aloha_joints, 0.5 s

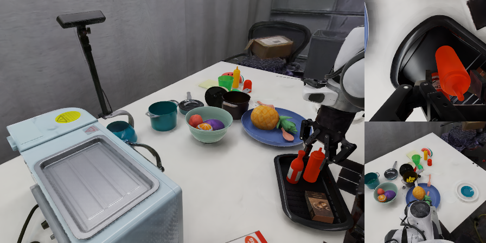R joints -42 -8 42 -164 31 158 -91, 358 -15 75, 4 9 -100, -89 45 1, 54. Camera 312 576 512, 57 -62 -54, -75 -66 -3
[-0.729, -0.144, 0.738, -2.860, 0.534, 2.758, -1.590, 0.61]

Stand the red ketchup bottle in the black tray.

[-0.693, -0.301, 0.695, -2.857, 0.591, 2.558, -1.639, 0.61]
